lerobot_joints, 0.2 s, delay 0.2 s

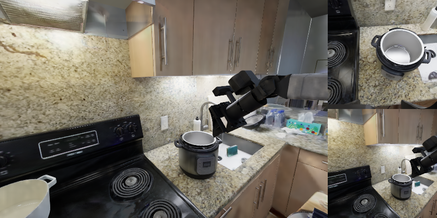R joints 1 73 71 -40 0 -1, 342 5 291, 76 1 -66, 3 -100 1, 74. Camera 4 425 515, 87 -43 -24, -44 -90 -3
{"j1.pos": 1.1, "j2.pos": 72.6, "j3.pos": 71.1, "j4.pos": -39.6, "j5.pos": 0.1, "j6.pos": -1.0, "grip.pos": 100}

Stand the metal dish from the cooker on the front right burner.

{"j1.pos": -4.2, "j2.pos": 78.6, "j3.pos": 70.7, "j4.pos": -32.5, "j5.pos": -9.5, "j6.pos": -5.4, "grip.pos": 78}
